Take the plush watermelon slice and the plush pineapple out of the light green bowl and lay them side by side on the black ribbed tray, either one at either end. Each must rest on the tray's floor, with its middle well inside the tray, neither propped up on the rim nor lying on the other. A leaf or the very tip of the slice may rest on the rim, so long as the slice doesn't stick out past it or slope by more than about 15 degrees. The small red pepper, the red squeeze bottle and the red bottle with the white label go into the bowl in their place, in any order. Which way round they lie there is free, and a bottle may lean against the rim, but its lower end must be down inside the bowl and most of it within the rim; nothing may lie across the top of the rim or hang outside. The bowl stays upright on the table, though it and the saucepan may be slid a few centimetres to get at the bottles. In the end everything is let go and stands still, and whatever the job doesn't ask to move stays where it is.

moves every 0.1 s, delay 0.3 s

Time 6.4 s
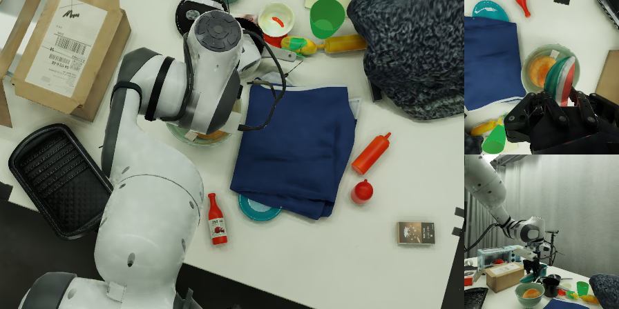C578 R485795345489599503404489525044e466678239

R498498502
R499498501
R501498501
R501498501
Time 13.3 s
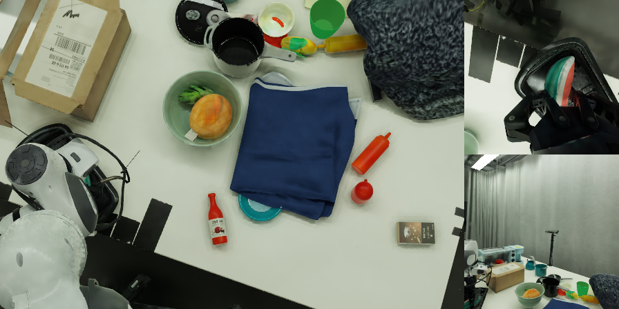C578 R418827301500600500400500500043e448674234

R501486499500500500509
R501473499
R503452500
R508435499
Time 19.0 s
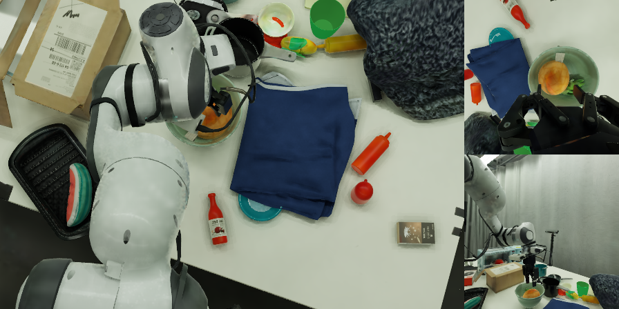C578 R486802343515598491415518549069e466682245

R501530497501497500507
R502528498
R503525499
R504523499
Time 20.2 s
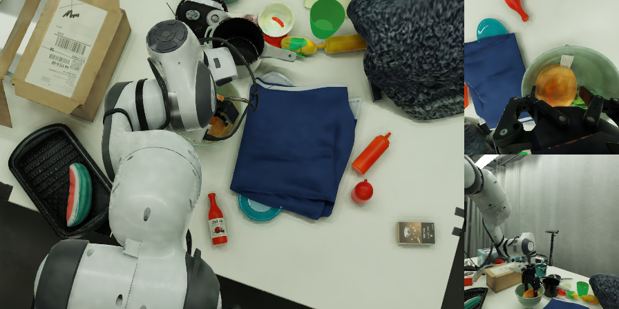C578 R488817342516598490413519545089e469687250

R501505499
R501503499
R501503499
R501503499
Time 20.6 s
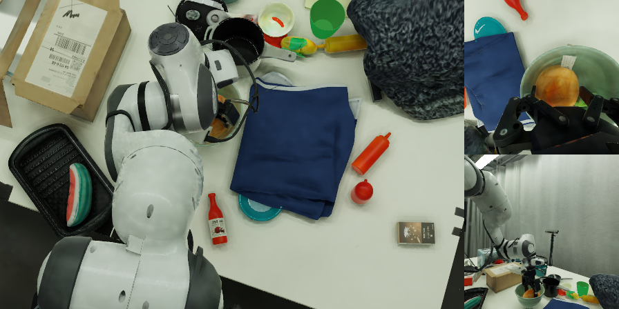C578 R488819342516598490413519545089e469687251

R501503498
R500501498
R499499498
R498498499
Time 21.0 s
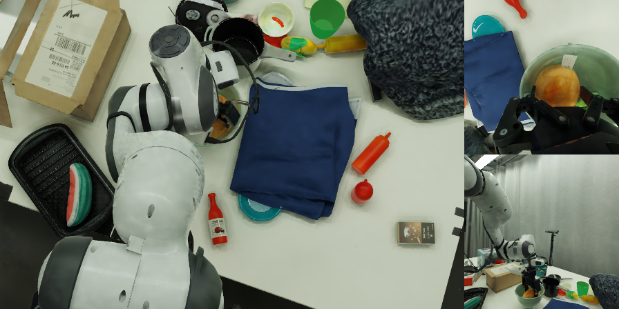C578 R488819342516598491413518545089e469687251

R498497499
R499496499
R500496499
R501497499
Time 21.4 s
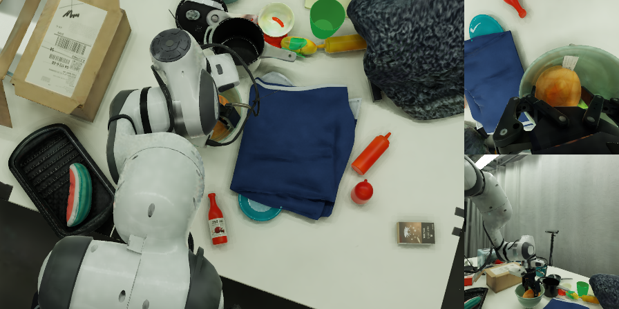C578 R488820342516598492413518546089e469687250

hold
hold
hold
hold
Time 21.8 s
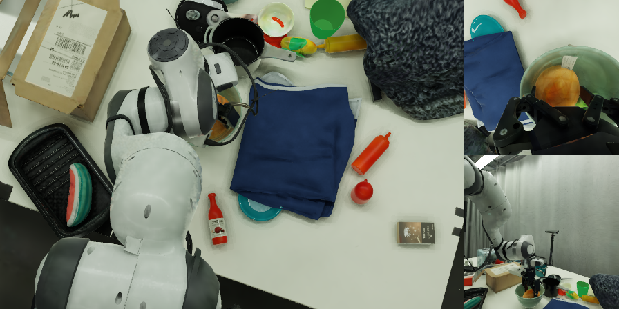C578 R488819342517598492413518546089e469687250

hold
R500501500500500500460
R500501500500500500460
R500500500500500500460
R500501499499500500460
R500501499499500500460
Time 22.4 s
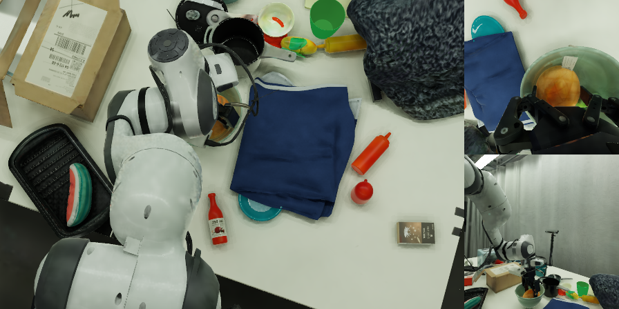C578 R488819341517598492413518546081e469687250

R500501499499500500460
R498490500499500500460
R496479501
R492462502
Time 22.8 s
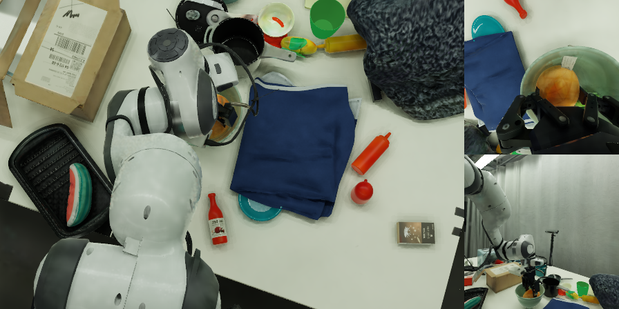C578 R488819342517598492413518546075e468686250

R487447504
R481436505
R477431504
R482449503
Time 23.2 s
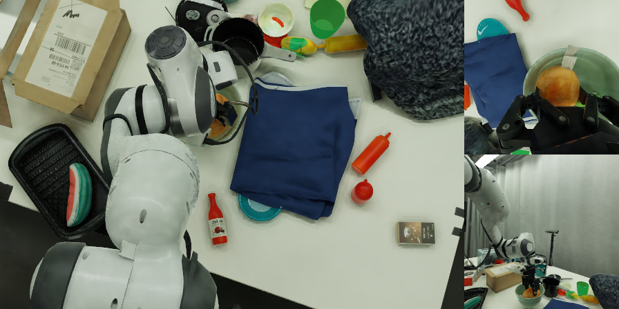C578 R488813341518598492413520546075e467684247

R488469502
R494487502500498503490
R497498502499498503490
R497500502499499503490
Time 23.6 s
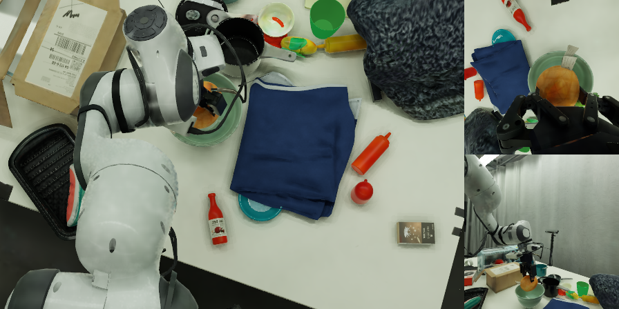C578 R483797342519598492414520547075e463679241

R498500502
R499499503
R500499503
R501499504
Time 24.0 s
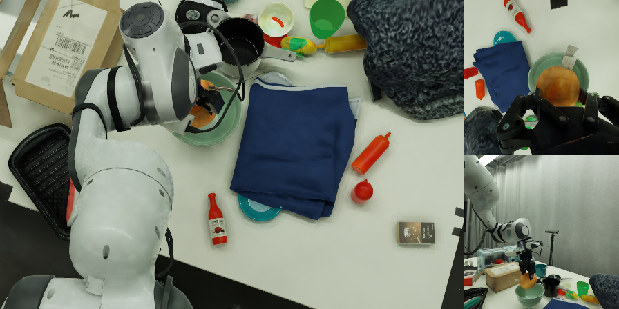C578 R482796342518598492414520546075e462678240

R500500503
R500500503
R499501502
hold
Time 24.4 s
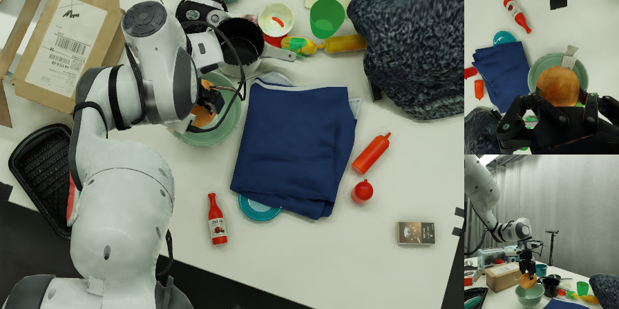C578 R482796342517598492413519546075e462678240

hold
hold
hold
hold
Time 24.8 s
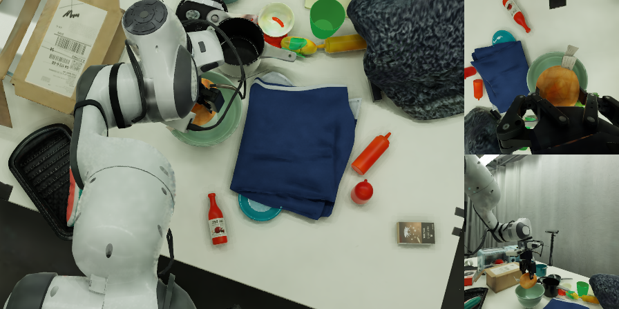C578 R482796343516598492413518546075e463679241

R486500495500497502490
R472500490500494504490
R460501485500492506490
R454501479500491507490
R454499475500490507490
R468497479501492504490
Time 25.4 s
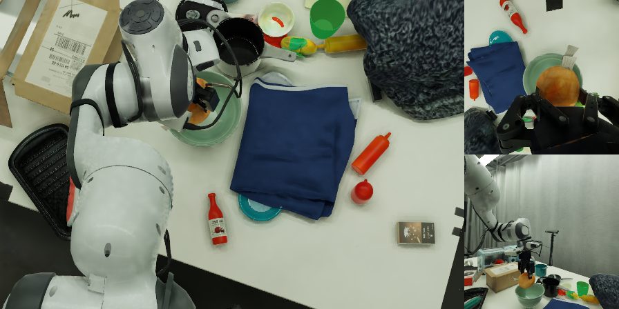C578 R476797343513599492411515542075e462678241

R470497479502492504490
R467498479503492504490
R461499478503491506490
R470499481503493504490
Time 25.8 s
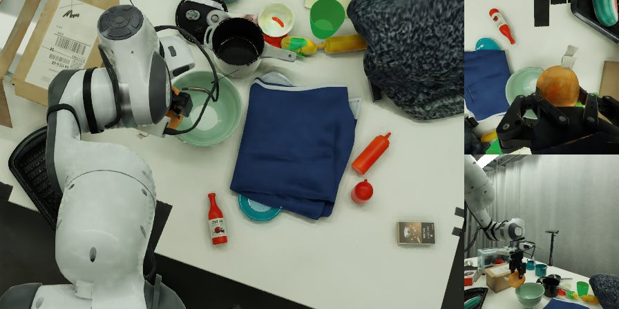C578 R464797339507599490407510535075e460677239

R469498480503493504490
R467499480504492504490
R461499478504491505490
R471499481504493503490
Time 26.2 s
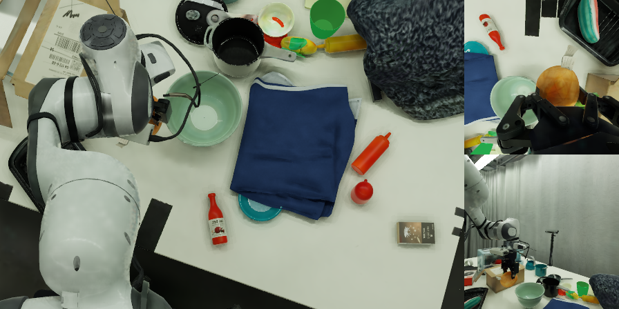C578 R453797335501599490404504528075e457675236

R470499481504493503490
R468500481505493504490
R462500479505492505490
R472500482504494503490
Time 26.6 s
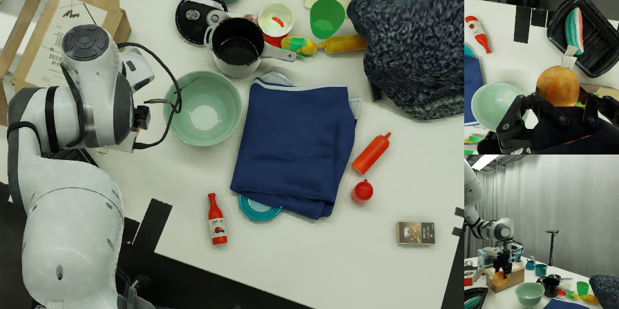C578 R440797331495599490402497520075e455674233

R471500481504494502490
R469501481505494503490
R463502480505493503490
R473502483505495502490
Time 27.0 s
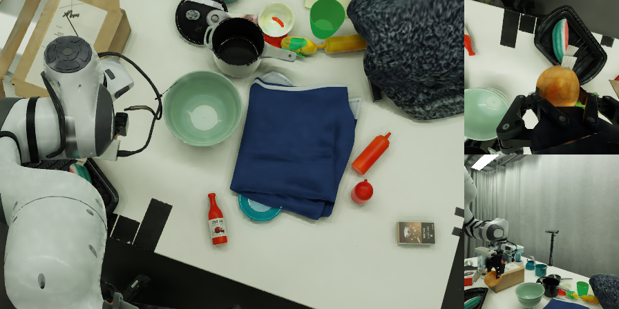C578 R430797327490599491401491514075e452673231

R472504483505494502490
R471507483506493504490
R466510482506492505490
R475509484505494503490
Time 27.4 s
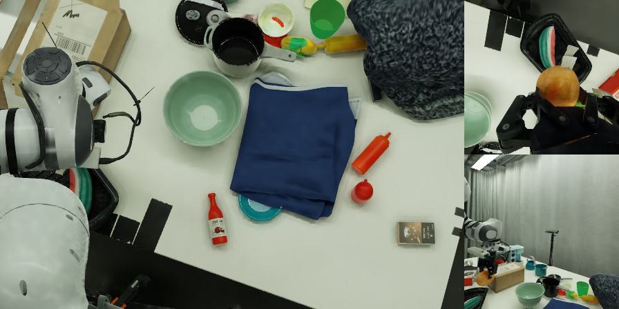C578 R419798323485598491401486507075e450672229

R480518487506492504490
R484527490507491506490
R486533491507490507490
R490537493505493505490
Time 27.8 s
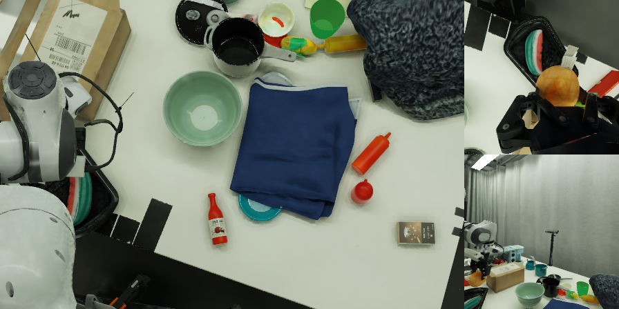C578 R407800319479597492402479498075e448672230

R493536495504496503490
R495531497503498501490
R496526498503499500490
R497522498503499499490
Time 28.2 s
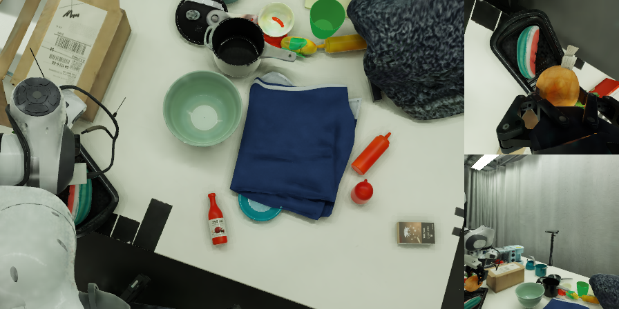C578 R403809317473596493404473489075e449673233

R500519499503499498490
R502517499503499498490
R503516499503499498490
R504515500503499497490
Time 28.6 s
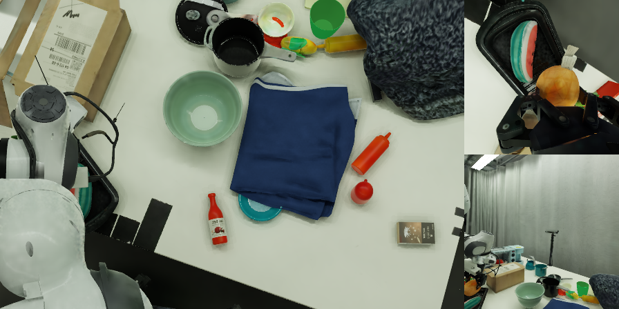C578 R400814317471595493405470489074e451676238

R504515500504499497490
R504513500504499497490
R505510500503500497490
R506508499503500497490
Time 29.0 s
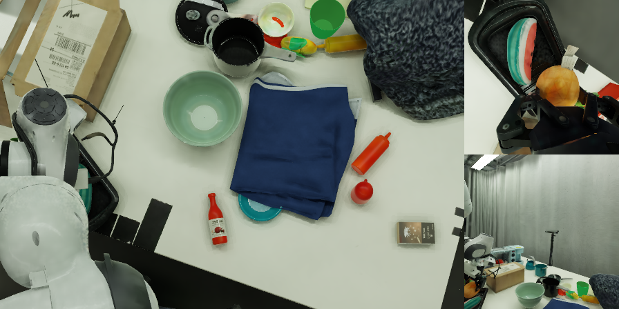C578 R399817316470595493405470488074e452677240

R507506500503500497490
R507505500503500497490
R507505500503500497490
R506505499502500497490
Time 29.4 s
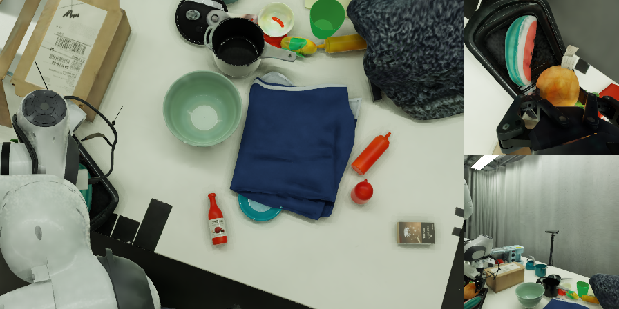C578 R399819316470595493406470487074e452678242

R504504497
R502501498
R501499498
R501498499
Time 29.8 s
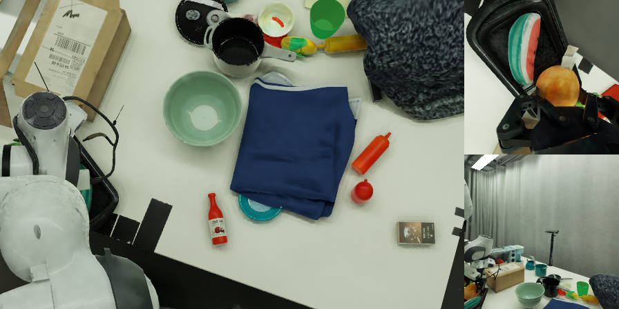C578 R400820317472596495405472486074e451678242

R501498499
R501498499
R501498499
R501498499
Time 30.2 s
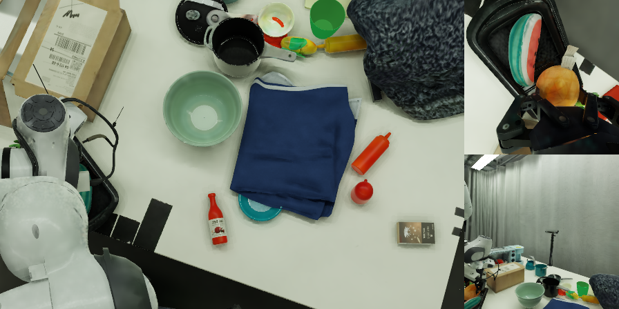C578 R400820316473596495405472486074e451678242

R501498499
hold
hold
hold
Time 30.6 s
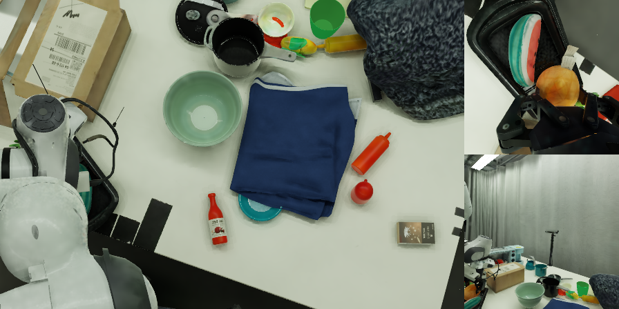C578 R400820316473596495405472487074e451678242

hold
hold
hold
R500500500500500501514
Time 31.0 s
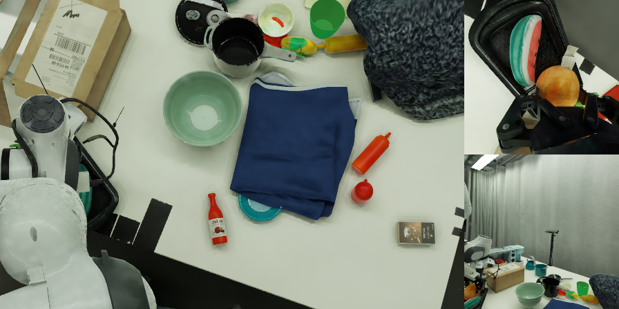C578 R401820316473596496405473486074e451678241

R500500500500500501514
R500500500500500501514
R500500500500500501508
R503488501
R506476501
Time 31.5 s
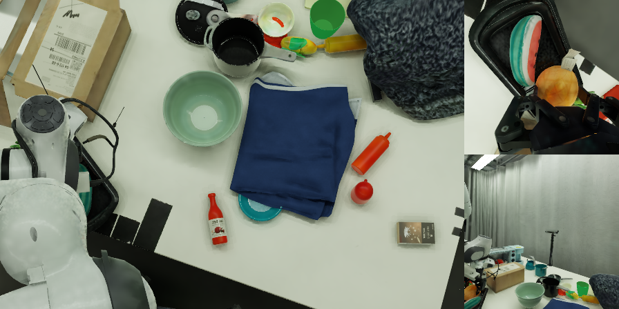C578 R401820316473596495405473486085e451678241

R514457501
R520443500
R532437498
R540436495
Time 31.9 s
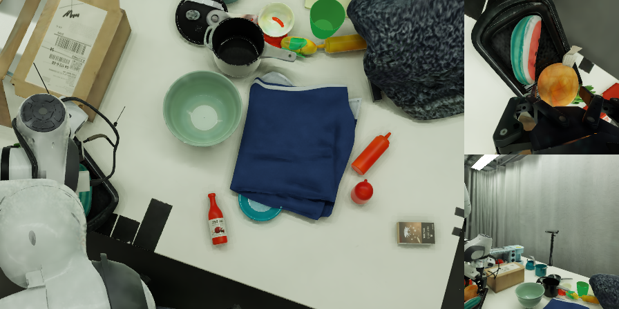C578 R402816317473596496405472488088e450676237

R531454495
R518473495
R506490495
R500499495
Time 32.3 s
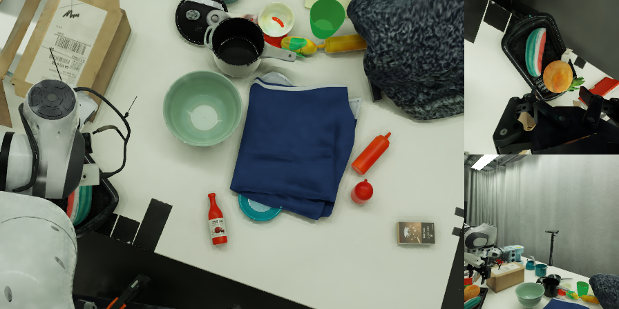C578 R412799317473596496404473488088e447670225

R499501496
R498500498
hold
hold
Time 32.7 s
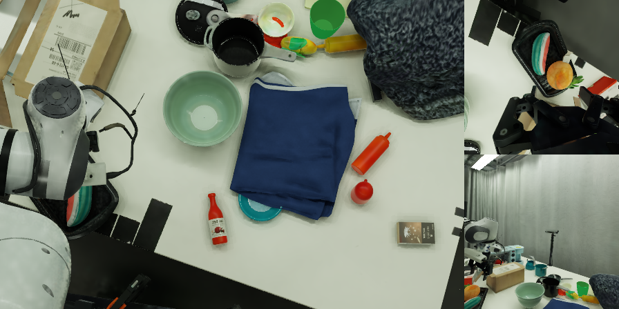C578 R414796316474596496404474488088e446669220

hold
hold
hold
R501499503e501500501
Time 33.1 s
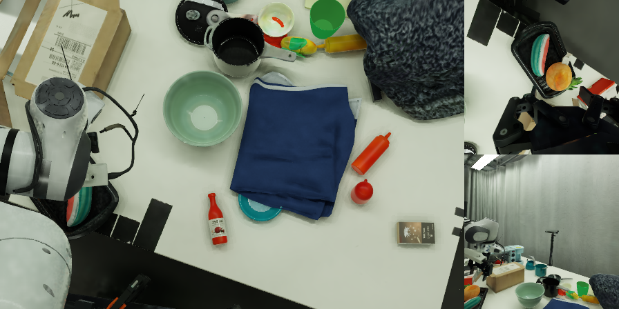C578 R414796316473596496405472486088e446669220

R506499506501499501500e503501503
R514498512502498501500e506501506
R524497519503497503500e510502509
R535496525504497504500e514503513
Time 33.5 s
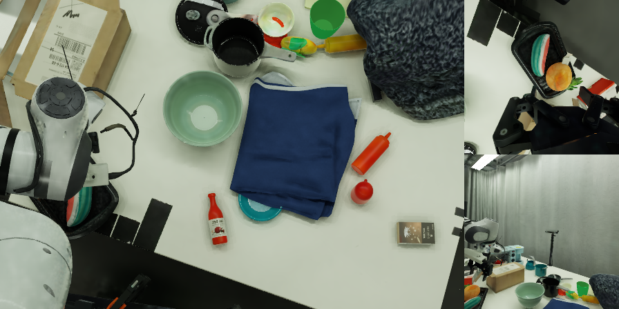C578 R414796316473596496405472486088e446669220

R545497530504496505500e519505518
R554499534505495506500e524507522
R563501536506493507500e529509525
R574503536507493507500e533510527
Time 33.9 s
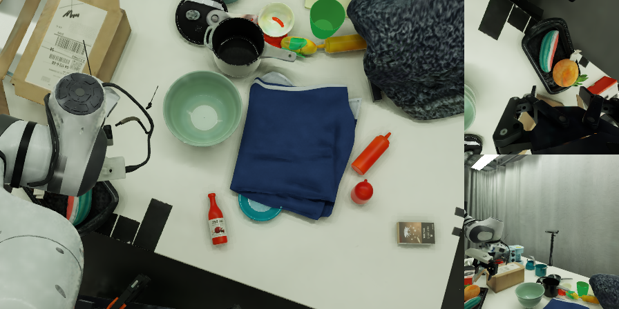C578 R422795320472596498406472482088e448669221

R584505535509492507500e537512527
R593506532510492506500e540514525
R601508527511492505500e543515524
R608510520511492504500e545517521
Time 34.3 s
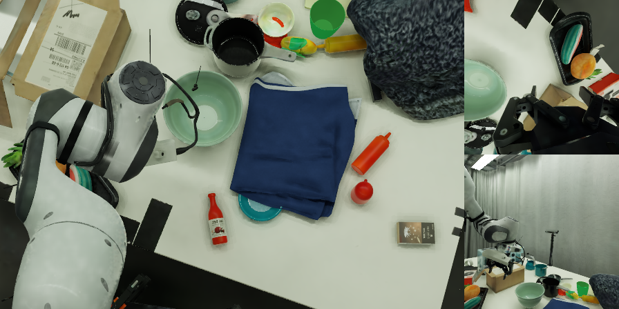C578 R446793329466594505409469473088e456670225

R613513512512491503500e546518519
R617515504512491501500e548520516
R619517496513491500500e548521513
R619519487512491498500e548522510
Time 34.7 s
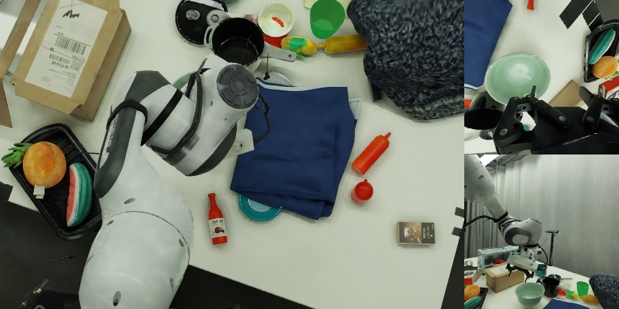C578 R474794333463592512412470464088e465673228

R617520479512491497500e547522507
R613521471511492496500e545523504
R607522465510492495500e543523502
R600522461509492495500e541523500
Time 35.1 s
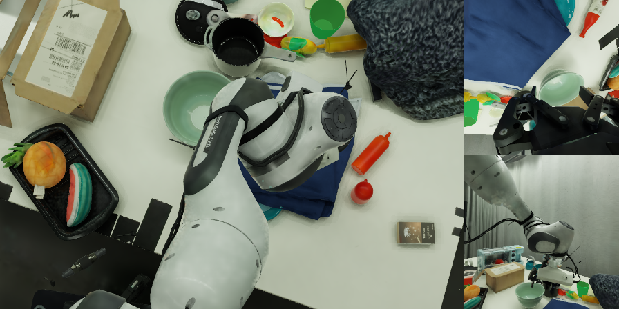C578 R516797328464591522415478451088e478678229

R591522458508492494500e538522499
R582522458507493494500e535522498
R572521459506493494500e531520498
R561520463504494495500e527519498
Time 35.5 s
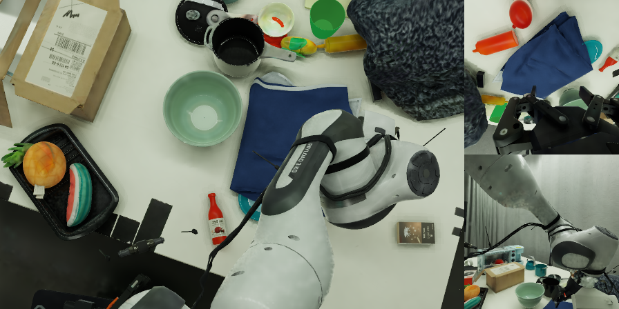C578 R547801314467590530418489444088e489682227

R550518468503495496500e524517499
R538517476502496497500e519515501
R526514486501497498500e514513503
R515512495e510510505
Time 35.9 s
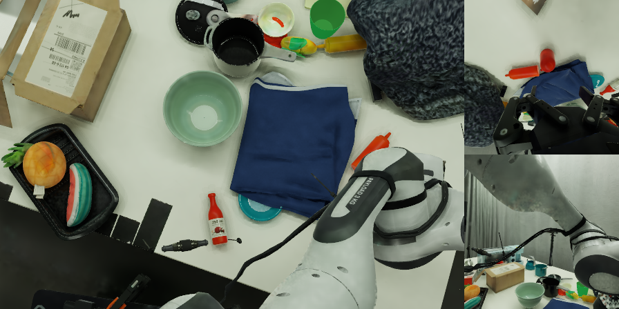C578 R567804300471590534421498439088e496685224

R508511501
R505510502
R504510502
R504510502
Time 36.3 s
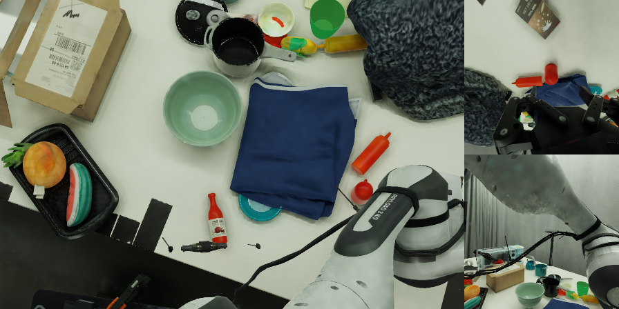C578 R572805296472589535422500437088e499687223

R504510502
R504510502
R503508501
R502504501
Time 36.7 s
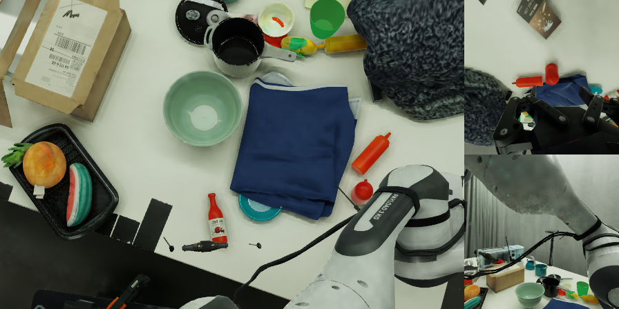C578 R573806296472589535422500437088e499688224

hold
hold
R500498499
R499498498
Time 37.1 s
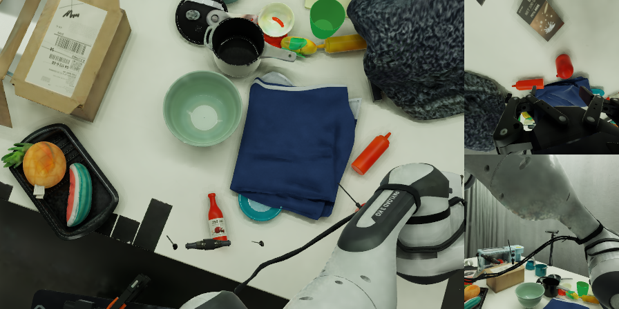C578 R573808296471590534423499437088e500689225

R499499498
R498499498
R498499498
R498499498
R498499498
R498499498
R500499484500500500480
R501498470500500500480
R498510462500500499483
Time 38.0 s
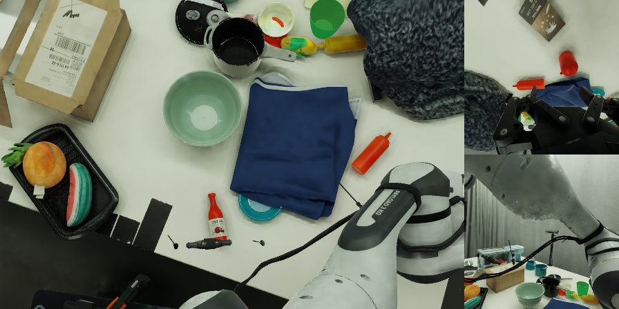C578 R574808297472590534423500437088e500689225

R495519461500500499494
R492522470
R491524486
R491523500
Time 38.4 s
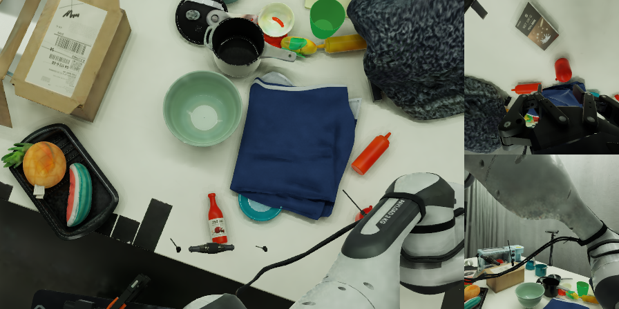C578 R574810288471590533423499436068e500689224

R493522507
R495522510
R496521511
R498519510
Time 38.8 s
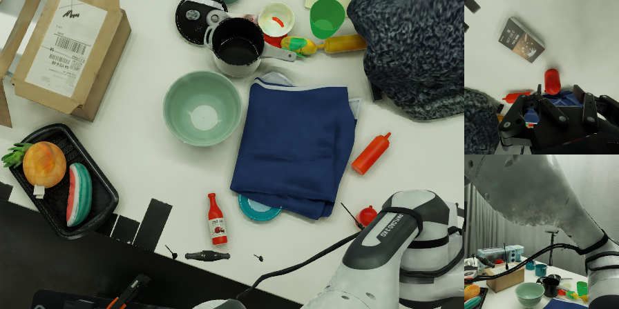C578 R572815284471590532423497436069e501688222

R499517509
R500515509
R500515509
R499515509
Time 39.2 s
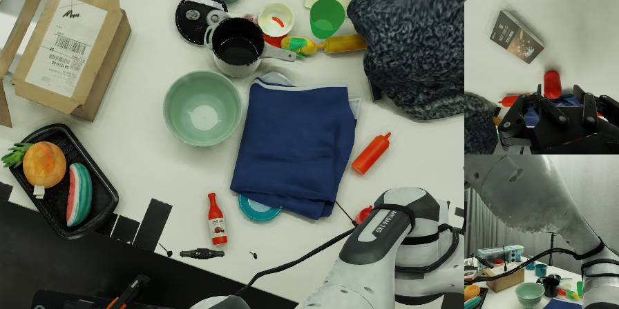C578 R570820285471590532423498436069e502690224

R500512508
R501510507
R502507506
R502506506
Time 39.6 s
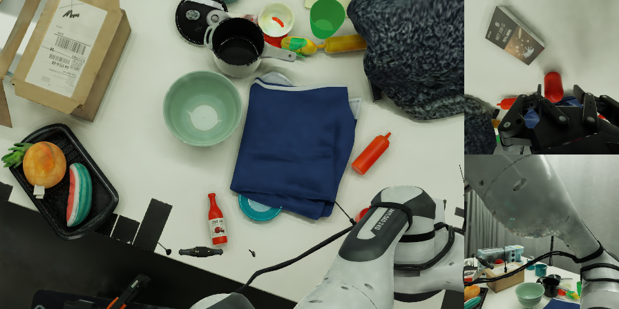C578 R569822286471590532423498436069e503691224

R502506506
R502506506
R501506504
R500504502
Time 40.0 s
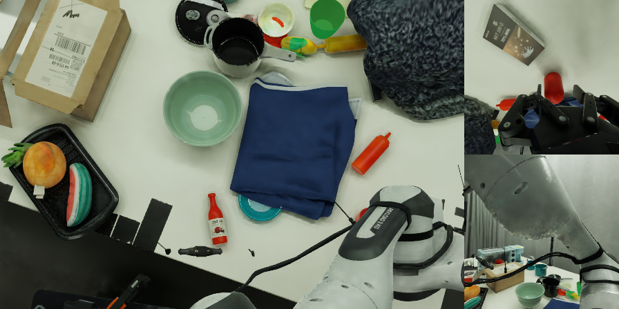C578 R569823287471590532423498436069e503691225

R500502500
hold
hold
hold
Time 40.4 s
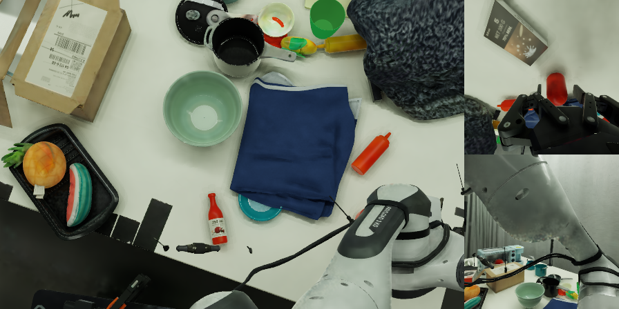C578 R569824288473590533423500437069e503692225

hold
R500499499500500501460
R500498499500500501460
R500498500500500501460
R500498500500500501460
